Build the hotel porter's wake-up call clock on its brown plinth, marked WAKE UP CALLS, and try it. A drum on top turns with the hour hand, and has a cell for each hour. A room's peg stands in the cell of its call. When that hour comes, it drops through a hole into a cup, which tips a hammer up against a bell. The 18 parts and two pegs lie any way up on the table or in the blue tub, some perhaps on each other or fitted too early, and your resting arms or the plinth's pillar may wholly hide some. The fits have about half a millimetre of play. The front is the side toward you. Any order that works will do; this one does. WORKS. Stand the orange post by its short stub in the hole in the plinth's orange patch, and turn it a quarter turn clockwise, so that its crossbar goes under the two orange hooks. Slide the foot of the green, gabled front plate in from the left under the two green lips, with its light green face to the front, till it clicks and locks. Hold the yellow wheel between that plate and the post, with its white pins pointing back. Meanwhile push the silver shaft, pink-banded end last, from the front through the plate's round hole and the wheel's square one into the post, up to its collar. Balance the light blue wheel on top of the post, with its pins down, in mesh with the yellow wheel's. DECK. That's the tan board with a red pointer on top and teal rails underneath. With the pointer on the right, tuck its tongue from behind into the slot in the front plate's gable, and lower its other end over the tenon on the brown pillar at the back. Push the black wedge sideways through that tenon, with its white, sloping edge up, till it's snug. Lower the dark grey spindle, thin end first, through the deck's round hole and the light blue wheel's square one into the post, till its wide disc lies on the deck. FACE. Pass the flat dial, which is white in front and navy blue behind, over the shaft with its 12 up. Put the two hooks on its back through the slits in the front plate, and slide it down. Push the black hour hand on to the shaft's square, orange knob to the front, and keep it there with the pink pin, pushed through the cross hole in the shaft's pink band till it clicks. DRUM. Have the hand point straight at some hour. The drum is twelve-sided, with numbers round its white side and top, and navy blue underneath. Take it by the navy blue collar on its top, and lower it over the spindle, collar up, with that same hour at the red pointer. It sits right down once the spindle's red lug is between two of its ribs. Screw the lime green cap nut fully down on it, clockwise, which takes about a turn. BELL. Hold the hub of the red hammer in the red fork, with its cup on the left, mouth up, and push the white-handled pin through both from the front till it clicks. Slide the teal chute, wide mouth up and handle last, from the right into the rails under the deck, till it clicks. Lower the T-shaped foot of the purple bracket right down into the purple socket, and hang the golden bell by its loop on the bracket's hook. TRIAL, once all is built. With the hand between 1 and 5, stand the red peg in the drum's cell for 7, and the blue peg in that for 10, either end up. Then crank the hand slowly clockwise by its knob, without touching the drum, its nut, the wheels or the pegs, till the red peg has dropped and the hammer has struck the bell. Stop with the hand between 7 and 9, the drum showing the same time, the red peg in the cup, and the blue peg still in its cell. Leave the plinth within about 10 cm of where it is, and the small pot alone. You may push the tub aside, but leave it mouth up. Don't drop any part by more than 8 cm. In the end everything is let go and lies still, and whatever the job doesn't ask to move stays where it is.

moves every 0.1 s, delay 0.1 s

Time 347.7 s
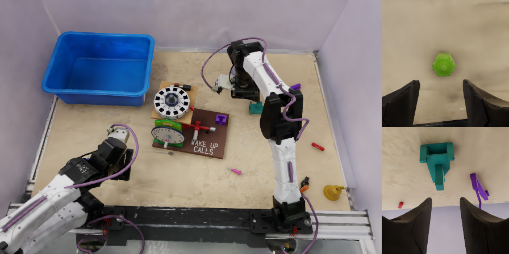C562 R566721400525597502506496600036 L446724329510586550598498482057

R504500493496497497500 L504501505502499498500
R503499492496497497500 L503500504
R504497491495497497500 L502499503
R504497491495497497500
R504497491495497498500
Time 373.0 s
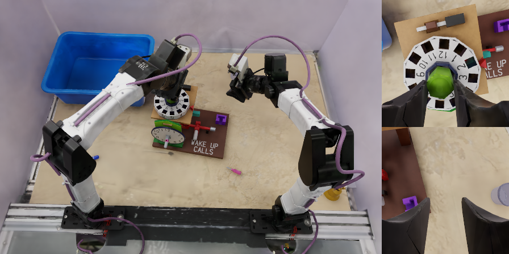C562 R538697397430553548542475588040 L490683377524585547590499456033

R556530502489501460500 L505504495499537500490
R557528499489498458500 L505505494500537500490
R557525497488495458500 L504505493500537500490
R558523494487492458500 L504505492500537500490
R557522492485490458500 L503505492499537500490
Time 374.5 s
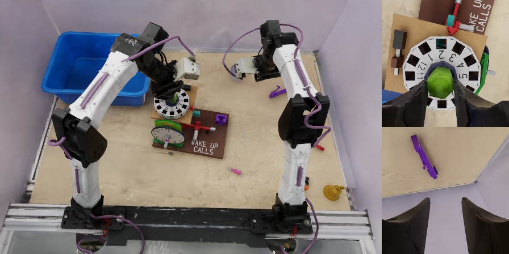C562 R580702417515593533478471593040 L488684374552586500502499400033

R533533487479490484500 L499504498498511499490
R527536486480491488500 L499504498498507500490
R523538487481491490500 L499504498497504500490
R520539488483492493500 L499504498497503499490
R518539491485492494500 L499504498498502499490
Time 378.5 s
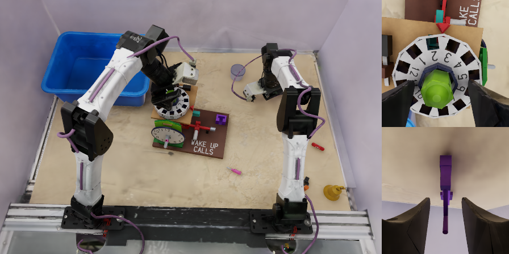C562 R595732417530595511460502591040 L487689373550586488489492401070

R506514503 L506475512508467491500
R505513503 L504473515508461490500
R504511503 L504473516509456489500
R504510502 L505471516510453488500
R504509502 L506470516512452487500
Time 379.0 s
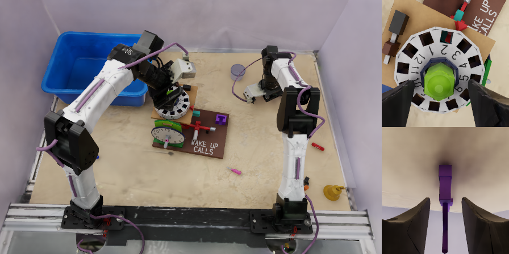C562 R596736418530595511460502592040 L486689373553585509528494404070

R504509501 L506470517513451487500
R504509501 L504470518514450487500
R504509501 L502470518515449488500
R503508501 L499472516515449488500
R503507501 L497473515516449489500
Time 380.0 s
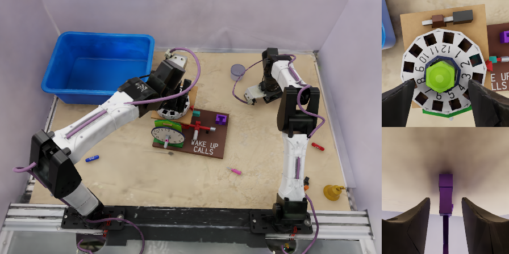C562 R597739418530595511460502591040 L488687374515576563597502474070

L492484507510453496500
L492483506510456496500
L490483503510459497500
R500501498 L490484502509463498500
R500501498 L491485501509466499500
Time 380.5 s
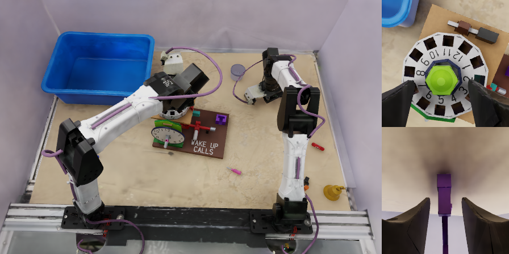C562 R597739419530595512459501591040 L489688376486574566599503517070

R500501498 L492485501509471499500
R500501498 L493485501508475500500
R500501498 L493485501508480500500
R500501498 L495484502509484500500
L495485502509489500500
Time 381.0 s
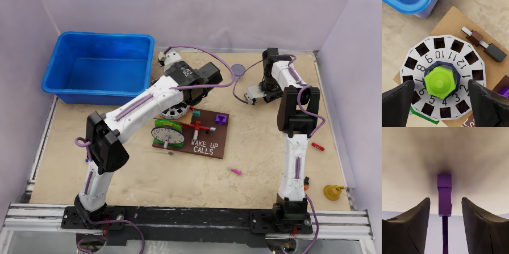C562 R598739419530595512459501591040 L489688378466573559588502548070

L498485503509492500500
L499484505509495499500
L500484506509497499500
L500485505508498500500
L500485505508498500500
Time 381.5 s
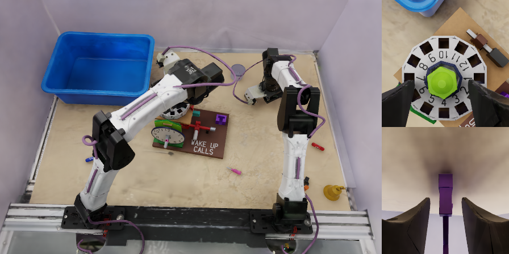C562 R598739419531594512459502591040 L489688378462573557584502554070

L500485505508498500500
L500486506508498500500
L500488505508499500500
L500492504505499500500
L499495503503499500500
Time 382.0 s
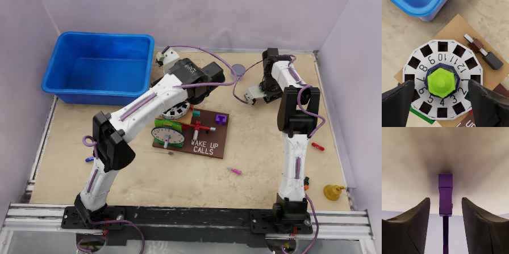C562 R598739419531594512459502591040 L489685379461570560583499555070

L499497502
L500498501
hold
hold
hold
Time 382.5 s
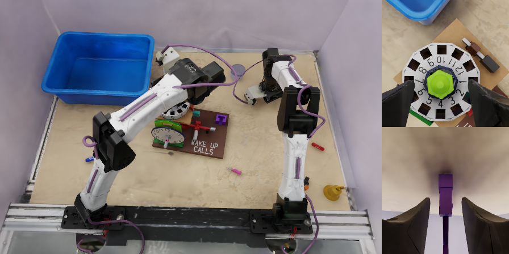C562 R598739419530595512459502591040 L489684379461569561583498556070

hold
hold
R500500500500500500460 L500501500499501500460
R500500500500500500460 L500501500499501500460
R500501500500500500472 L500502500499501500460
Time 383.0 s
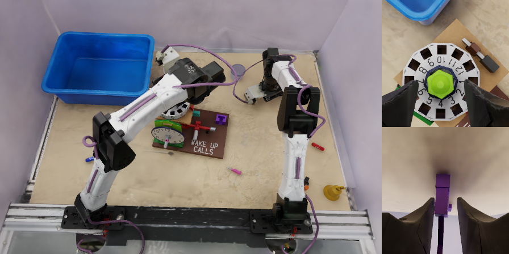C562 R598739419530595512459501591020 L489683379461569561583498556046

R500498500500500500489 L500502499500500500484
R499498500500499500489 L500502499499500500486
R499498500500499500489 L499502499499500500486
R499498500 L499502499499500501486
R499498500
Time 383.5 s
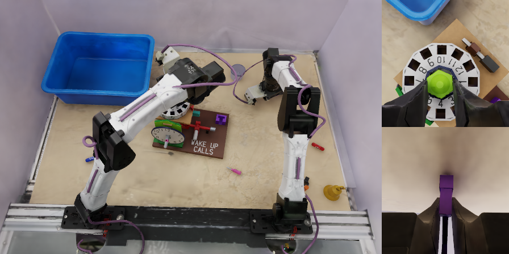C562 R598739419530595512459501591012 L489683379461569561583498556031

R499498500 L500501499
R499498500 L500501499
R499498500
R499498500
R500498500
R500498500
R500498500
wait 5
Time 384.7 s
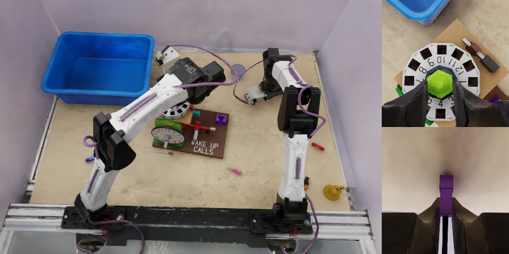C562 R598739419530595512459501591012 L489684379461569561583498556031

R499493499500501500490 L502501501500503499490
R499488498 L504501503500506499490
R496478497502505501490 L505500504501510499490
R492468496506508503490 L505500505501514499490
R483457494514517507490 L506500506501518499490
R475446493522524510490 L507500506501521499490
R470441492529531513490 L509500506500525498490
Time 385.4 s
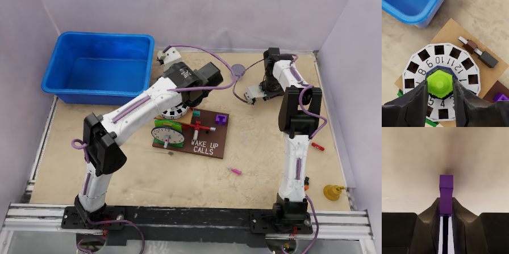C562 R597737416527596510462501593012 L489684379466568565588499547031

R465441497535534515490 L511500505500529498490
R461447501538536517490 L511500505499532497490
R462454503539537518490 L512500504499535497490
R465458504540538519490 L513500503499539498490
R467459504540538520490 L513500502499543498490
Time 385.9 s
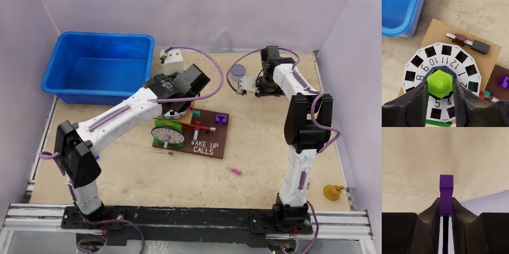C562 R587723406520595526498474596012 L490684378485567573598500520031

R468457504541538522490 L513500501499546499490
R469454505542538523490 L513500499500549499490
R470453505542537524490 L513501497500550500490
R470453505542536526490 L512502495501551500490
R471454504542535528490 L512502493501551500490
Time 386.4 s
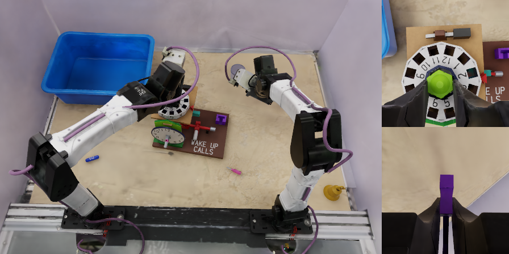C562 R576715398516585551545448573012 L490684377523569569595499470031

R471454503542533529490 L511503491501551500490
R471453502542532531490 L509504490501551500490
R470452501542531533490 L508504488502551500490
R469451500542528534490 L506505487502550499490
R468451499541526535490 L505506487501550500490
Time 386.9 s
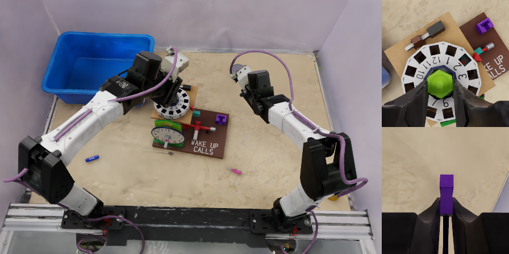C562 R566709389515568571577447535012 L489684375553570548568498427031

R467451499538523534490 L504506486500549500490
R466451499536521533490 L502506485499548500490
R465453500533519532490 L500506485499545499490
R466457499531518531490 L499506485499543499490
R467461500528517529490 L498506485499540499490
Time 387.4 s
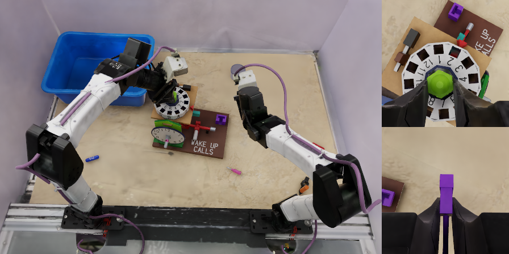C562 R554703382512550586594466507012 L488684374570570516524498403031

R469463501525516527490 L497506485499537499490
R470465504522515525490 L497505486499533499490
R471468505520514523490 L496505487499530498490
R472473507517512519490 L496505489499525498490
R472478508515511515490 L496504491499522498490
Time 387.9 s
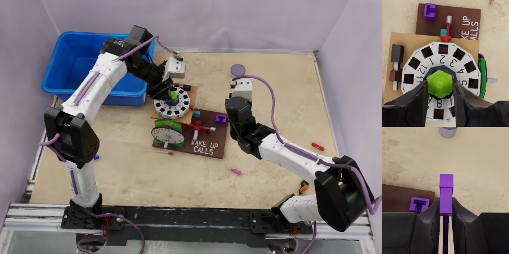C562 R543699379511538592599485494012 L487684373570570489486498401031

R475484509513509512490 L497504493499517498490
R477485511513508511490 L498504496499514498490
R481483512513507511490 L498503497499510498490
R483484512512506510490 L499503499499507498490
R485485510511506510490 L499503500499504498490
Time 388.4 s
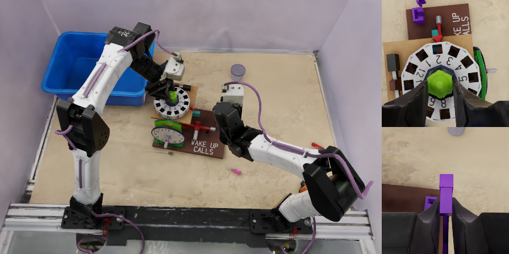C562 R537703379513536592599488491012 L487684373568570477469499405031

R487487509510505509490 L499503500499502498490
R489485508510505508490 L499503500
R491483508510505508490 L499503500
R492483507510505508490 L499503500
R493483507509505507490 L499503500
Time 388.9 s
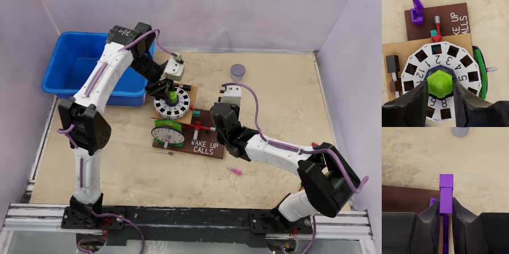C562 R535704380512535593599490491012 L487684373567570476467499406031

R493484506509505507490 L499503500
R493484506508505507490 L499503500
R494484506508505507490 L500503500
R496485506507504506490 L500503500
R497486506506503505490 L500503500
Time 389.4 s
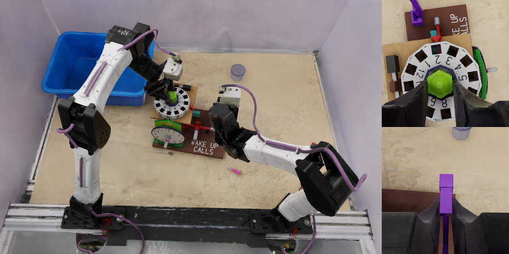C562 R534703380514531594599493488012 L486684373568568475466499406031

R497489505504502503490 L500503500
R497493503 L500503500
R498496502 L500503500
L500503500
L500503500
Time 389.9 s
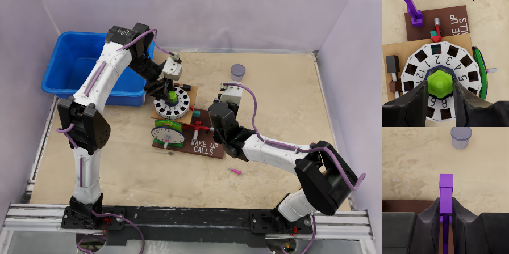C562 R533700382515527595599498485012 L486684373569568475466499406031

R500502499 L500503500
R500502499 L500503500
R500502499 L500503500
R500502499 L500503500
R500502499 L500503500
R500502499 L500503500
R500502499 L500503500
R500502499 L500503500
R500504499 L500503500
R499506499499501499490 L500503500
R499509499 L500503500
R499512499 L500503500
R500512499 L500503500
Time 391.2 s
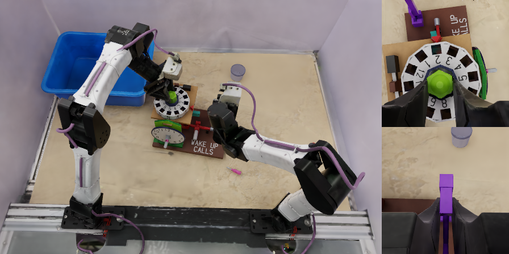C562 R533701382515528595599496485012 L486684373569568475466499406031

R501510499 L500503500
R502509499 L500503500
R502509499 L500503500
R503511499 L500503500
R503512499 L500503500
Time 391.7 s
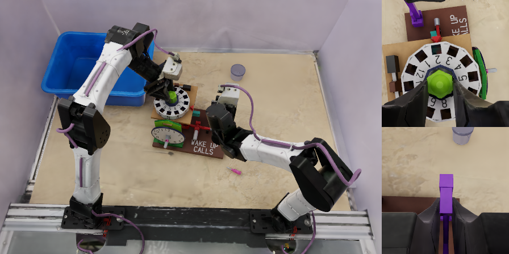C562 R532703382515528595599495486012 L486684373569568475466499406031

R503513498 L500503500
R503513498 L500503500
R503514498 L500503500
R502515498 L500503500
R502516498 L500503500
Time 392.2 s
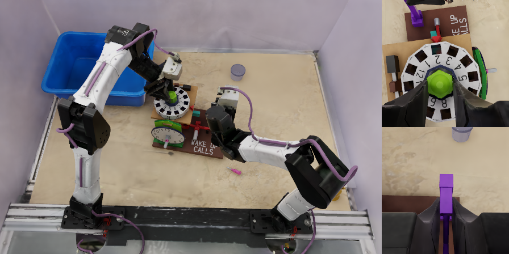C562 R533706382516528595599495485012 L486684373569568475466499406031

R502516498 L500503500
R502515498 L500503500
R501515498 L500503500
R502512498 L500503500
R502510498 L500503500
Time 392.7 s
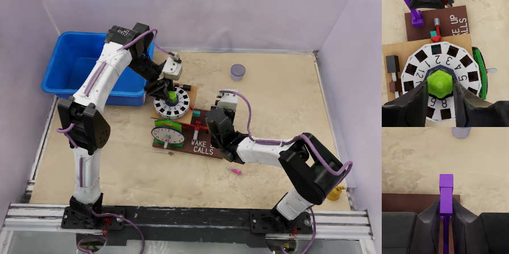C562 R533710382516528595599495484012 L486684373569568475466499406031

R502508498 L500503500
R502507498 L500503500
R501507498 L500503500
R501507498 L500503500
R501505499 L500503500
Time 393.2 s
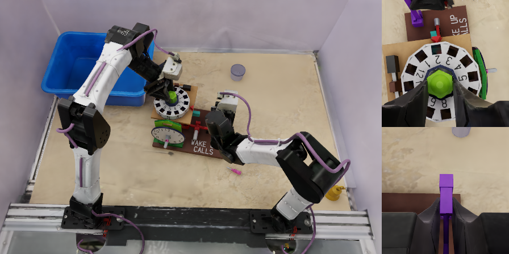C562 R533711382516527595599496484012 L486684373569568475466499406031

R501505499 L500503500
R501504499 L500503500
R501504499 L500503500
R500504499 L500503500
R500504499 L500503500
R500504499 L500503500
R500504499 L500503500
R500504499 L500503500
R500504499 L500503500
R500504499 L500503500
R501504499 L500503500
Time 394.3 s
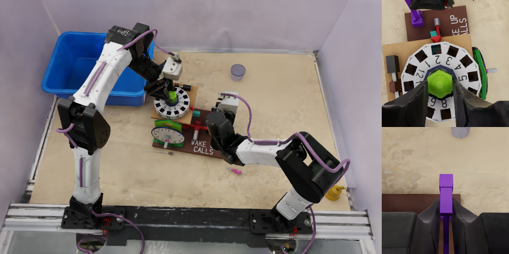C562 R533711382517526595599497483012 L486684373569568475466499406031

R501504499499500499519 L500503500500500502526
R501504499499500499519 L500503500500500502526
R501504499499499499518 L500502500500500501523
R501496500
R501489502 L503491499
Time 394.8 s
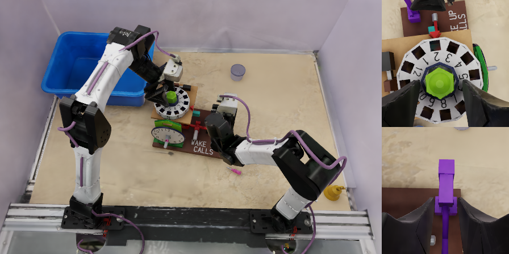C562 R533715381516529594599496485030 L486687374567569473467496406056

R501488502 L503488499503500498500
R501489502 L503488500503500498500
R501489502 L502488500503500498500
R501491502502501500500 L501488500503500498500
R500494497 L501486500502500498500
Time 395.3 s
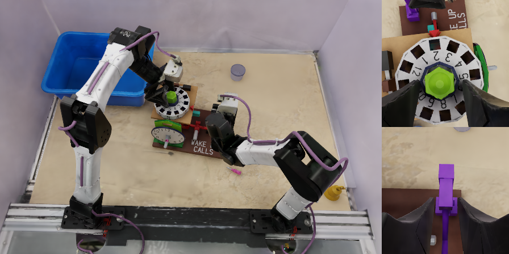C562 R533714381515528595599497485030 L485688374567569473467495406056

R499498491 L501485499
R499500486500502499500 L501485499
R498502480499501499500 L501489498
R500509477497500497500 L500491499
R503515476495499496500 L500494501498499500500
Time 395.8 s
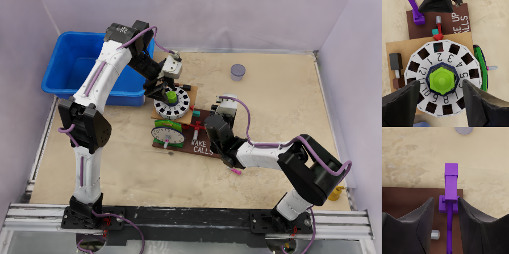C562 R531711379514527595599497486030 L486683374568569476467500406056

R504518476495499495500 L493498501497496503500
R503518475495499495500 L487501501496494505500
R500514473496497495500 L478501502496490507500
R497511472496495495500 L469498504498488509500
R493505470497490494500 L456495503499482512500
